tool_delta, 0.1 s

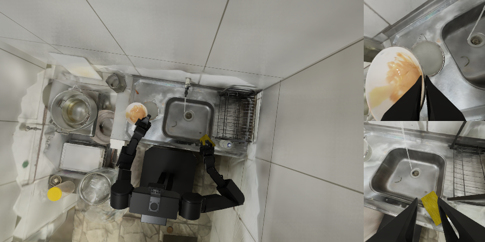R 167 1399 -69, -8 71 70, 99 0 11, 40. L -268 1407 103, 8 79 61, 83 28 -48, 8. Camera 1566, 0 100 6, 100 0 0

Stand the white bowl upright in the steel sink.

R500500500500500500501 L540553486495508512492
